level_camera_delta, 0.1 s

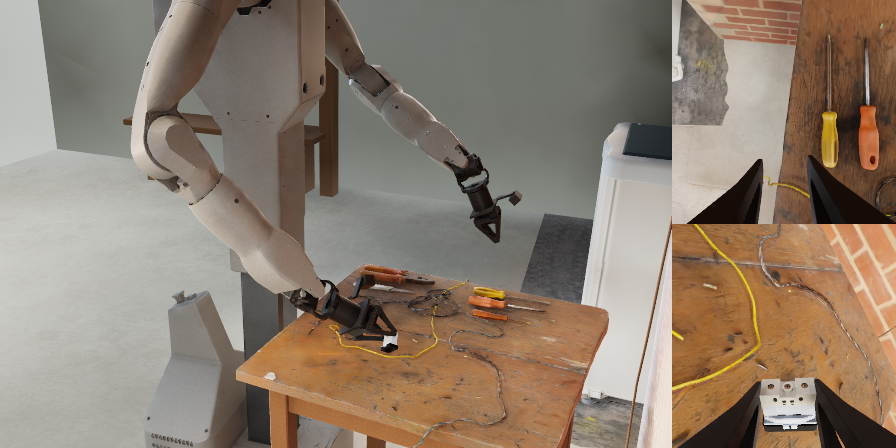R 114 804 1488, 85 52 10, 44 -58 -68, 37. L 436 736 1912, 41 90 -13, -32 0 -95, 31. Base. Camera 886, 0 34 94, 100 0 0

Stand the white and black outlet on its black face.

R501499480512516491463 L500500500500500500501 B500500500
